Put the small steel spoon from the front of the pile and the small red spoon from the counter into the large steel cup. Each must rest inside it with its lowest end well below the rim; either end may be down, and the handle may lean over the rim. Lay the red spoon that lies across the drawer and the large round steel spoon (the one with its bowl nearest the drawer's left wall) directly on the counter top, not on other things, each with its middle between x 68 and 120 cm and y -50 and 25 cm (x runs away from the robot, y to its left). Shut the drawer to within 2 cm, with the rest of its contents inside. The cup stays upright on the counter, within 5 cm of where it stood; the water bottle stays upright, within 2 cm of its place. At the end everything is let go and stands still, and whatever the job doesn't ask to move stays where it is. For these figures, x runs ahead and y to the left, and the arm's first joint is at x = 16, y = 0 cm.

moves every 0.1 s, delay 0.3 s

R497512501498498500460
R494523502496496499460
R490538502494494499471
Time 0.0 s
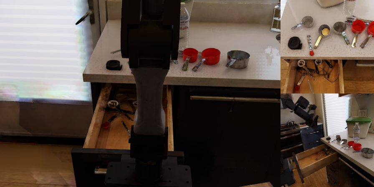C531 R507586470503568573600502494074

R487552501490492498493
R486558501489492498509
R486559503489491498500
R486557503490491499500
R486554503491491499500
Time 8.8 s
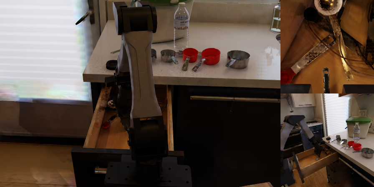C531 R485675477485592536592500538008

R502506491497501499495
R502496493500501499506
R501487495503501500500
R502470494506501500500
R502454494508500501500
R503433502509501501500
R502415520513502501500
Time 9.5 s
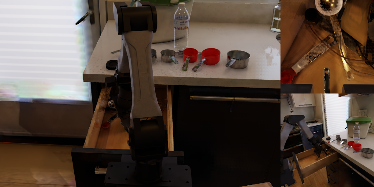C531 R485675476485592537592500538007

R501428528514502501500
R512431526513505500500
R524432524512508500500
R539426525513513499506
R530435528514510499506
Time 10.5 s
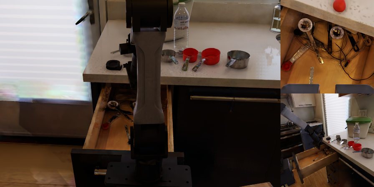C531 R497643475491588546597497526000

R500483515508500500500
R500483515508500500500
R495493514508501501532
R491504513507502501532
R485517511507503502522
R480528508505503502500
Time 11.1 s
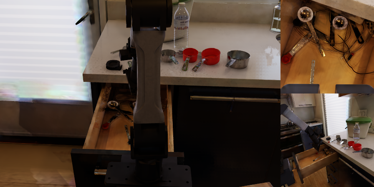C531 R497647472491591540596498526005

R480530508505504502500
R480529512507505502500
R480526517509505502500
R482521519510505502500
R487516522509504502500
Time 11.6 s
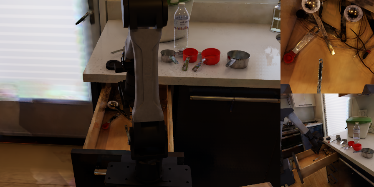C531 R491659469489592538597501525032

R493511525507504501500
R496506525506503500500
R497503525506502500500
R496499525507502500500
R496498524507501500500
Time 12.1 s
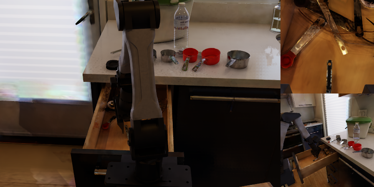C531 R487672467490593536597502522032

R497497519505501500500
R497499515505501500500
R498500511504501500500
R498501506503501500500
R499502502501501500500
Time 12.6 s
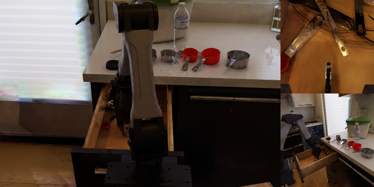C531 R487675469491593536598501521032

R499503499
R499505496500500500500
R499505496
R500505496
R500505495
R500505494
